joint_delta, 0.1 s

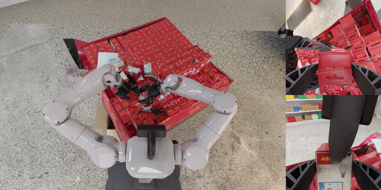R joints 29 -53 -38 -100 88 -1 44, 370 71 194, -16 86 -49, 98 18 0, 58. L joints 136 36 -146 -106 -30 -41 -61, 367 98 210, -5 -52 -86, -15 85 -50, 72. Camera -170 42 1169, 50 0 -87, 3 -100 2

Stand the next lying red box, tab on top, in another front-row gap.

R500500500500500500500497 L501499499500500500498495
